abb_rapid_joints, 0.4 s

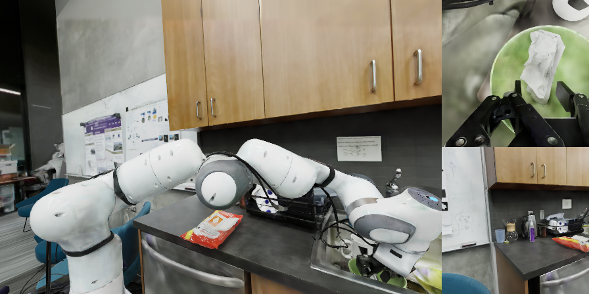R joints -56 68 2 -52 30 117 84, 534 -588 76, 40 26 -88, 45 -89 -6, 51. Camera -175 -526 524, 82 57 -2, 57 -82 -6
MoveAbsJ [-56.4,67.6,2.0,-51.7,29.8,117.3,83.6], vmax, fine, tool0;
g_MoveTo 50.9;

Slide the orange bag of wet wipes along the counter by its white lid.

MoveAbsJ [-56.3,64.3,1.7,-53.6,29.8,115.6,84.9], vmax, fine, tool0;
g_MoveTo 77.6;
